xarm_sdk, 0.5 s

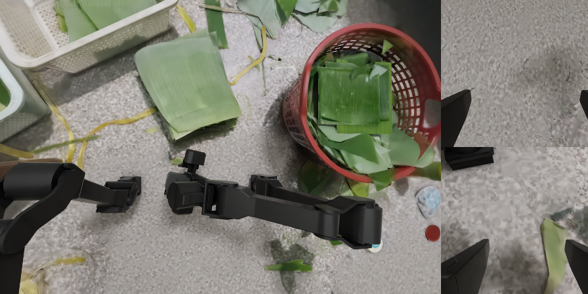R 40 62 76, 12 55 -82, 97 -23 0, 60. L -346 237 297, -77 1 -64, 2 100 0, 86. Camera 125 -5 673, 2 -12 -99, 0 -99 12
right.set_servo_cartesian([39.6, 61.6, 76.3, -179.7, -34.6, 76.7])
right.set_gripper_position(593)
left.set_servo_cartesian([-345.9, 236.6, 296.7, -179.7, -50.2, 178.6])
left.set_gripper_position(850)

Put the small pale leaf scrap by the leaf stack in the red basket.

right.set_servo_cartesian([53.1, 64.3, 62.1, -180.0, -34.0, 75.2])
right.set_gripper_position(592)
left.set_servo_cartesian([-345.9, 236.6, 296.9, -179.7, -50.2, 178.6])
